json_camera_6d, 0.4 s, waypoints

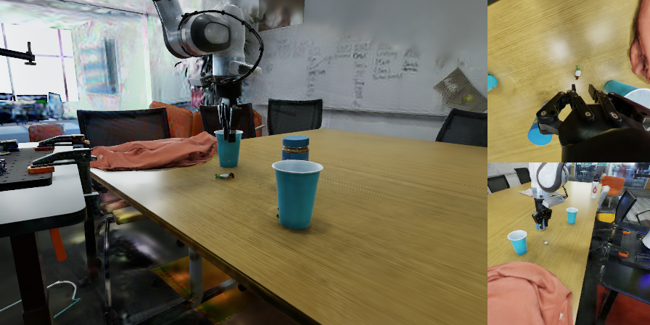R -41 -73 923, 0 97 24, -35 -22 91, 36. Camera 267, 0 -97 -23
{"arm": {"position": [-0.041, -0.073, 0.923], "rotation": [-0.935, 0.081, -0.344, -0.353, -0.224, 0.908], "gripper": 0.036}}

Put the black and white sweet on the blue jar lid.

{"arm": {"position": [-0.058, 0.000, 0.939], "rotation": [-0.937, 0.087, -0.339, -0.350, -0.216, 0.912], "gripper": 0.036}}
